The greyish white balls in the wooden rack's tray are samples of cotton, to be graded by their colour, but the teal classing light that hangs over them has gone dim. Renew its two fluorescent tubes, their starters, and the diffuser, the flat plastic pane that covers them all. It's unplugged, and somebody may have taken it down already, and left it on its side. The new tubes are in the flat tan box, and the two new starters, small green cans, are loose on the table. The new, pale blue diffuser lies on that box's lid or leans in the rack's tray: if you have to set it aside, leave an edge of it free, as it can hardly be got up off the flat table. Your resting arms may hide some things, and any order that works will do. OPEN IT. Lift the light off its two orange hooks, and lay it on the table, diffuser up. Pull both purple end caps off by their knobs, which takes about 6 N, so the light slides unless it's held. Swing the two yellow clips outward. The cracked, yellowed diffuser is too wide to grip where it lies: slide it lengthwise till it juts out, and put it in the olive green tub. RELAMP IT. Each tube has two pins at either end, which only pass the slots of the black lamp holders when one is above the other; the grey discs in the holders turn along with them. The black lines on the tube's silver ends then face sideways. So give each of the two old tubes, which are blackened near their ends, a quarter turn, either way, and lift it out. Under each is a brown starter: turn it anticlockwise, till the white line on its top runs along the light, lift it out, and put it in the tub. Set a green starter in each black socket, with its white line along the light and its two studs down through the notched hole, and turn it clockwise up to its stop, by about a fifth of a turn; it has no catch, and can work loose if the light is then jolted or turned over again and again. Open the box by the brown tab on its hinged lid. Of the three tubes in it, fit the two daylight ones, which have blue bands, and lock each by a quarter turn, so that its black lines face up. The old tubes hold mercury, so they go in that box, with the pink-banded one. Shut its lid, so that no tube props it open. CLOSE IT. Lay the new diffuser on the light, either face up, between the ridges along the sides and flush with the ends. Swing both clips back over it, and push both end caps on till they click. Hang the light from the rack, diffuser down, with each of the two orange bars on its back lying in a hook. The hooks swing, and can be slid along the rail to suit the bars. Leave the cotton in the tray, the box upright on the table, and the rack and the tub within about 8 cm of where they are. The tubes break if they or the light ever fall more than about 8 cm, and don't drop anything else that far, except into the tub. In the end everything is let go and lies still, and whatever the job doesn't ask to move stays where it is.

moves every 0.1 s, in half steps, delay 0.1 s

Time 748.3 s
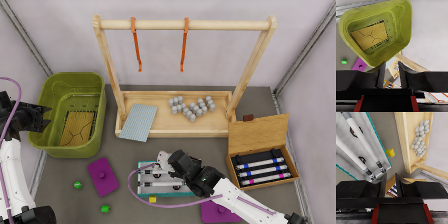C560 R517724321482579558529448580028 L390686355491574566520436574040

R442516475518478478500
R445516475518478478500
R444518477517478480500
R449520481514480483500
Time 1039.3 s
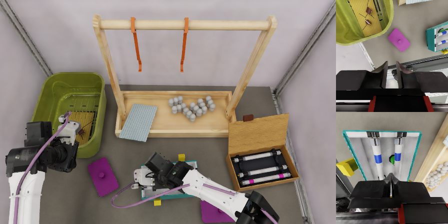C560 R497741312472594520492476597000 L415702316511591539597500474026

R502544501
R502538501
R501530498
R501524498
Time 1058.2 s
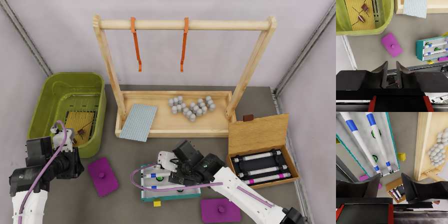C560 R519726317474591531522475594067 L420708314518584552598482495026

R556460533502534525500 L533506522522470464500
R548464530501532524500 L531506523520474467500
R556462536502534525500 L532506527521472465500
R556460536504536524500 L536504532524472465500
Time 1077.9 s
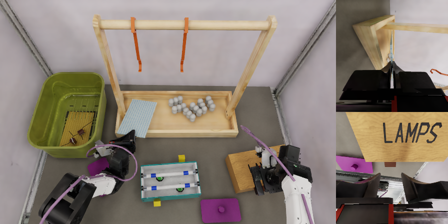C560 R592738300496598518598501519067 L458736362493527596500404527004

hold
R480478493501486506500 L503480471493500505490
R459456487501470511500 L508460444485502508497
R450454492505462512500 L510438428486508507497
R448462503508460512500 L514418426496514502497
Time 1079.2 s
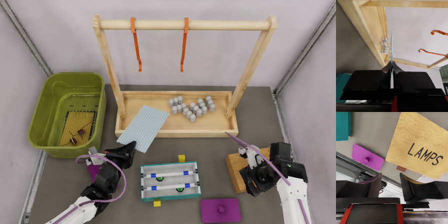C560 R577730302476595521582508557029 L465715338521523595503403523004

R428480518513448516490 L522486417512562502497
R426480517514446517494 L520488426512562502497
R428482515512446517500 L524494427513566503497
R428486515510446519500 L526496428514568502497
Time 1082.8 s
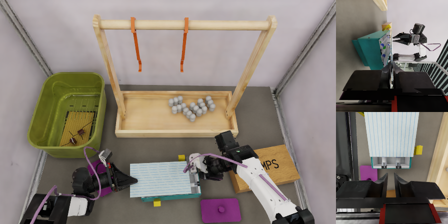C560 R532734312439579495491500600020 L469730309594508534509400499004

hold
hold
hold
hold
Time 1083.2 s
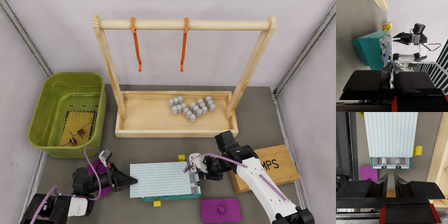C560 R531733312439579495491500600020 L469730309594508534509400500004

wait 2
L500500503
hold
L500504503
L499506502
L497508503
L497506503
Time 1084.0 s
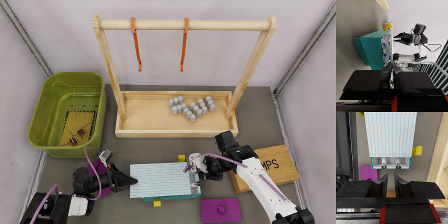C560 R531733312439579495491500600020 L468731309594509534509400502004

hold
hold
L500496500
L500496500
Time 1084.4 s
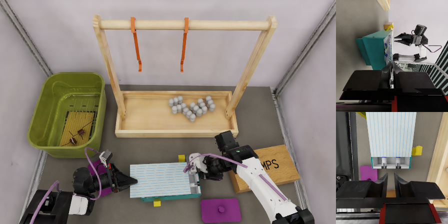C560 R531733312439579495491500600020 L468732309594509534509400503004

hold
hold
hold
hold
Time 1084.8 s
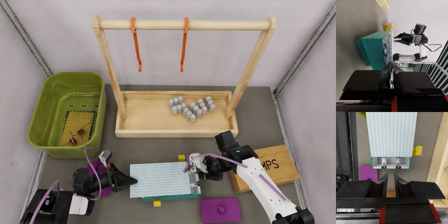C560 R531733312439579495491500600020 L468732309594508534509400500004

hold
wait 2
L500502500
L500506500
L500508500
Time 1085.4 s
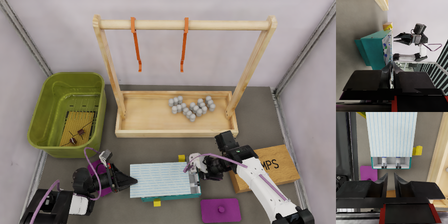C560 R531733312439579494491500600020 L468732309594508534509400500004

L501508498
L500506500
hold
hold
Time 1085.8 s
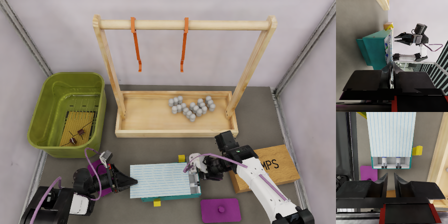C560 R531733312439579494491500600020 L468733309594508534509400500004

hold
hold
hold
L500502500498500499514
L500502500498500499505
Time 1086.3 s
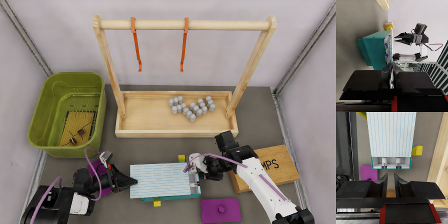C560 R531733312439579494491500600020 L468733309594508534508400500004

hold
L502496501498500499495
L502496501
L502496501
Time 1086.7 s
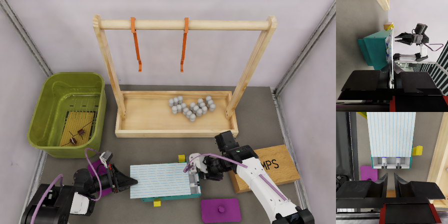C560 R531733312439579494491500600020 L468734309594508534508400500005

hold
hold
L502496501500500500507
L500498500502500501507
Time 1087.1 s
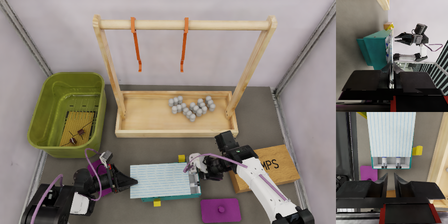C560 R531733312439579494491500600020 L468734309594508534508400501006

L500498500502500501506
hold
hold
hold
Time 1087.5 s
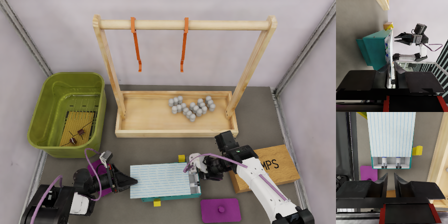C560 R531733312439579494491500600020 L468733309594508534508400501012

L500502500500500500506
L502502501500500500506
hold
hold
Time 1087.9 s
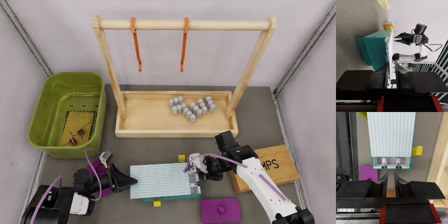C560 R531733312439579494491500600020 L468733309594508534508400501018

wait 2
L502500501500500500508
L499500502500498500508
L499500502500498500506
hold
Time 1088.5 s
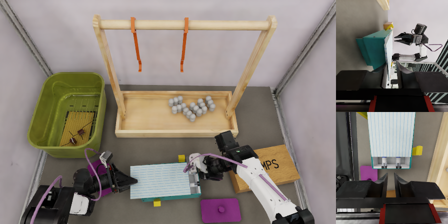C560 R531733312439579494491500600020 L468733309594508534508400501026

hold
hold
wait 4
L500502500500500500507
L500502500500500500507
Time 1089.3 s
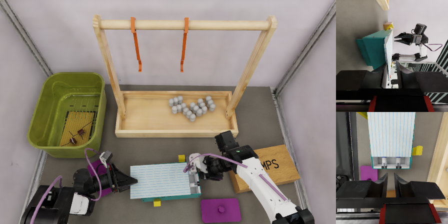C560 R531733312439579494491500600020 L468733309594508534508400500027

L501502498500500500505
hold
hold
hold
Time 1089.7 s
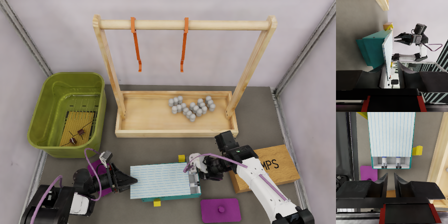C560 R531733312439579494491500600020 L468733309594508534508400500033

L500502500497500500507
L500500500497500500507
L500500500499500502506
hold
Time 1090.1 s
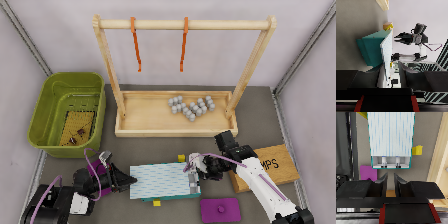C560 R531733312439579494491500600020 L468733309594508534508400500039

hold
hold
L500496500503500500509
L500496500503500500509
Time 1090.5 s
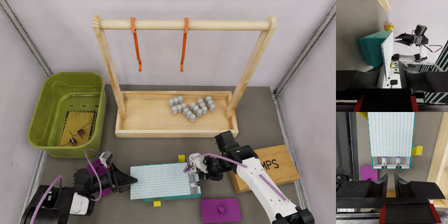C560 R531733312439579494491500600020 L468734309593509535508400502042

L500498500503500500507
hold
hold
hold
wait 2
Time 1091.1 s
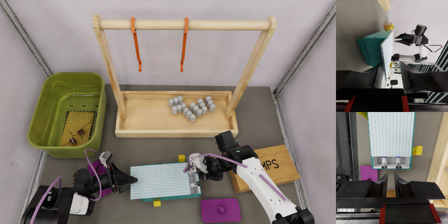C560 R531733312439579494491500600020 L468734309593508535508400502049

hold
hold
hold
hold
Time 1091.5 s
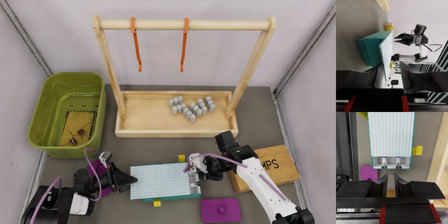C560 R531733312439579494491500600020 L468733309593508535508400500049

hold
L478510479496508502500
L459518461493514502500
L457518454493516502500
L451512456497512500500
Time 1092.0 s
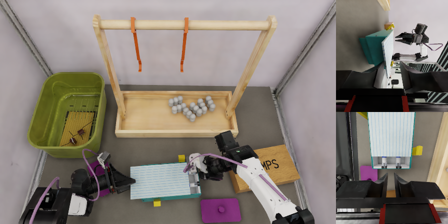C560 R531733312439579494491500600020 L465734308593509535509400500049

L455506460503512500500
L457504467503510500500
L475502477513514506500
L494504482521518512500
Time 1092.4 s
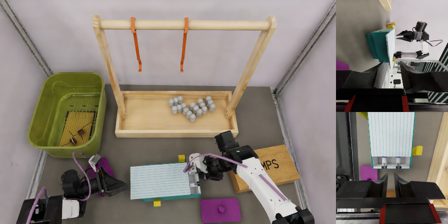C560 R531733312439579494491500600020 L458735305593510535512401497049

L502502488531522516500
L502500491536524519500
L502502488536526519460
L504502485536526519460
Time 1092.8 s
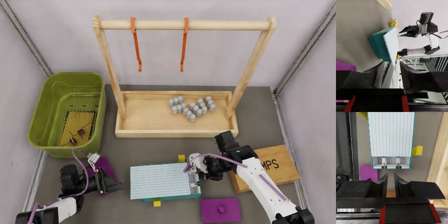C560 R531733312439579494491500600020 L457735306594514531521405478044

L507502480534526518462
L506504477534526518490
L503500484539526519500
L501498493545524521500
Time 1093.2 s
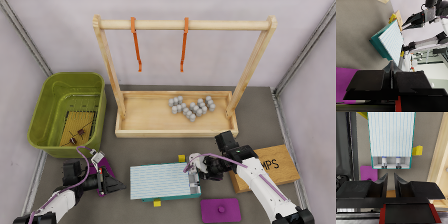C560 R531733312439579494491500600020 L457736305595519523528414457000

L501498496546524523500
L502500494546524523500
L503496497545522524500
L500494500546522523500
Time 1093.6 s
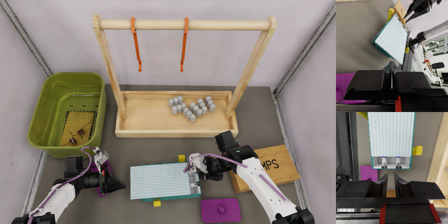C560 R531733312439579494491500600020 L457736305595526518531431435000

L502492501545522521500
L500492503543522523500
L502492501542520522500
L502490501543520523500
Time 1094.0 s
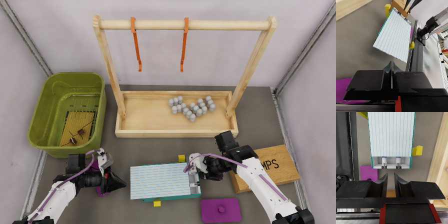C560 R531733312439579494491500600020 L458737306593535515530455416000

L500488503542520522500
L501488506542520522500
L502488504540520520500
L504488501536518519500
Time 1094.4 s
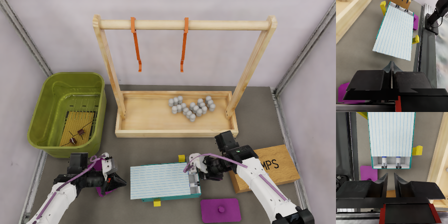C560 R531733312439579494491500600020 L458737307590542515526478406000

L506486499536518519500
L504484498534518518500
L503488497524512512500
L500490497511508506500
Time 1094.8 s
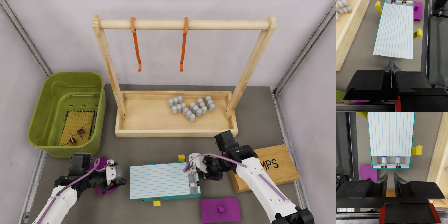C560 R531733312439579494491500600020 L459736307587547516519497402000

L501492496
L502494494
L502494494
L504492493494502498500
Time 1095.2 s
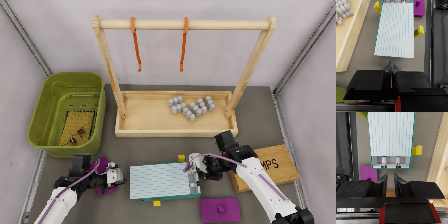C560 R531733312439579494491500600020 L459736308586548516517503402000

L502492494494502498500
L504494495
L503496497
L503500497
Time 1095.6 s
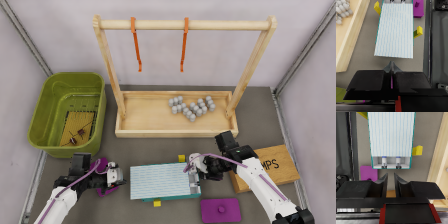C560 R531733312439579494491500600020 L458735307586549515517501401000

hold
L503498500
L503496500
L503496500
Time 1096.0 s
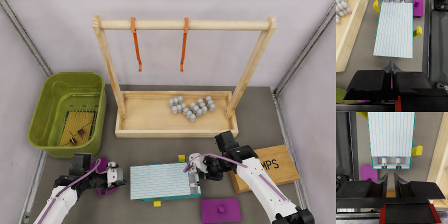C560 R531733312439579494491500600020 L458735307586549514517500401000

L503496500
L503496500
hold
hold
hold
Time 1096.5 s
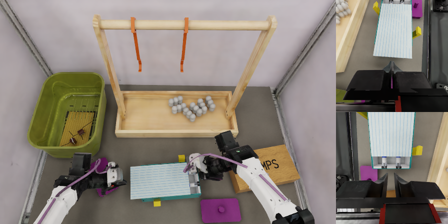C560 R531733312439579494491500600020 L459735307587548514516500401000

hold
L509498502502502501500
L516498503502506501500
L526498503500510500500
L530498507499512502500
L534500510497512500500
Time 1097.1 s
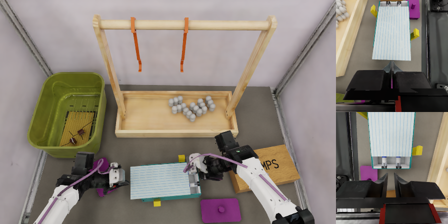C560 R531733312439579494491500600020 L462734306587548510511500401000

L536500507496514502500
L525502505497508500500
L523504504496508502500
L519506503496506502500
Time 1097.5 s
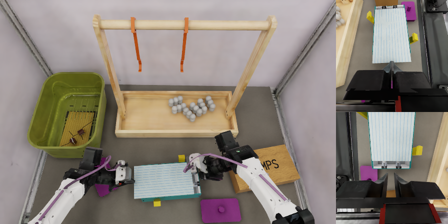C560 R531733312439579494491500600020 L467734307588548503504500400000

L522504502496508502500
L514506502496504502500
L512504502497504503500
L513504503497504503500
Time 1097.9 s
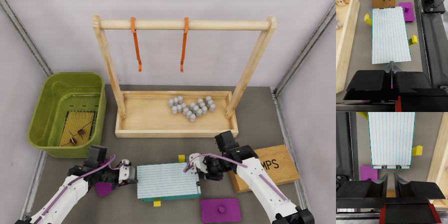C560 R531733312439579494491500600020 L470734307588548500500499400000

L519504503497506503500
L517506501496506502500
L510508500495504503500
L504510501
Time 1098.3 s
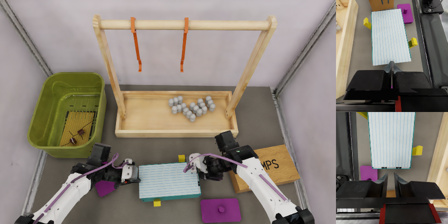C560 R531733312439579494491500600020 L472733308588547497496500400000

L501510498
L498510496
L498510496
L497510497
L497510497
L497510497
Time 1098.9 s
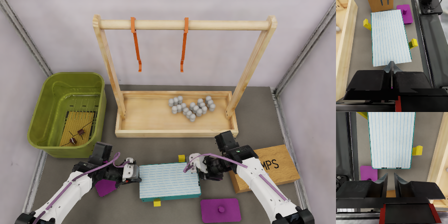C560 R531733312439579494491500600020 L473733308588547496495499400000

L497510497
L497510497
L497510497
L497508497
L497508497
L497508497
L494504498500498503500
L493498499503496503500
L490494500504496501500
L490490500507496501500
L483490499507492501500
L476492498507490501500
L471494497506490499500
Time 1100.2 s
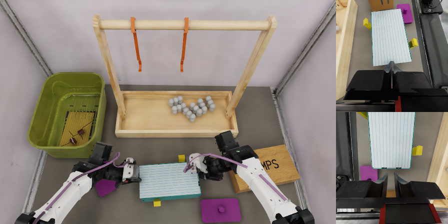C560 R531733312439579494491500600020 L473733308588548496496499400000

L470494501504488498500
L479494503503492497500
L490496502503496497500
L499498502501498496500
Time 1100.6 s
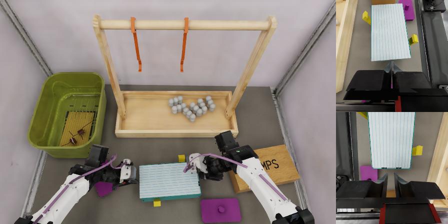C560 R531733312439579494491500600020 L470735307587550499500497400000

L502502501500500497500
hold
hold
L503492505
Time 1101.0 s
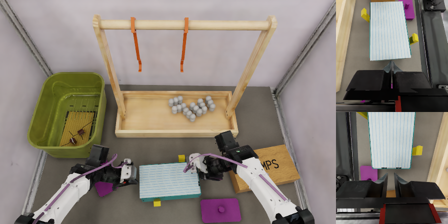C560 R531733312439579494491500600020 L469737307586550498500495400000

L506488505504502495500
L512488505504504495500
L513488506504504495500
L515486507505504494500
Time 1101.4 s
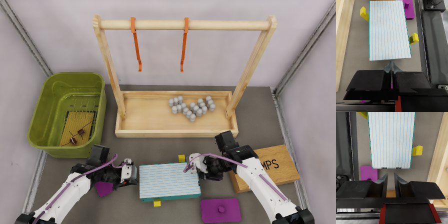C560 R531733312439579494491500600020 L470737307586551497500494400000

L515482510507504495500
L515480513508504494500
L518480515508506494500
L514478517508504494500
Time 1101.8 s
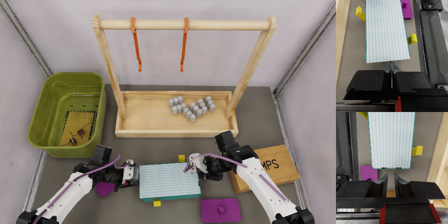C560 R531733312439579494491500600020 L471738306586551494498493400000

L510476519509502495500
L507476516511502493500
L507476516511502493500
L507476516511502493500
L507478514508500494500
